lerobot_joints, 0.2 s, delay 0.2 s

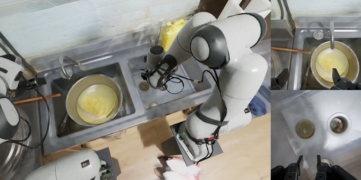R joints -4 20 13 -149 -18 168 50, 414 -208 209, 1 0 -100, -41 -91 -1, 32. L joints 4 -64 6 -159 3 124 6, 351 360 634, 49 0 -87, 1 -100 0, 89. Camera -31 50 1196, 38 -13 -92, -32 -95 0
{"right_j1.pos": -3.7, "right_j2.pos": 20.2, "right_j3.pos": 12.8, "right_j4.pos": -149.3, "right_j5.pos": -18.4, "right_j6.pos": 168.5, "right_j7.pos": 50.3, "right_grip.pos": 36, "left_j1.pos": 3.8, "left_j2.pos": -63.7, "left_j3.pos": 6.1, "left_j4.pos": -159.3, "left_j5.pos": 2.6, "left_j6.pos": 124.2, "left_j7.pos": 6.5, "left_grip.pos": 100}

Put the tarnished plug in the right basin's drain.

{"right_j1.pos": 6.0, "right_j2.pos": 45.1, "right_j3.pos": 3.2, "right_j4.pos": -130.6, "right_j5.pos": -20.8, "right_j6.pos": 175.1, "right_j7.pos": 53.6, "right_grip.pos": 36, "left_j1.pos": 3.8, "left_j2.pos": -63.7, "left_j3.pos": 6.1, "left_j4.pos": -159.3, "left_j5.pos": 2.6, "left_j6.pos": 124.2, "left_j7.pos": 6.5, "left_grip.pos": 100}
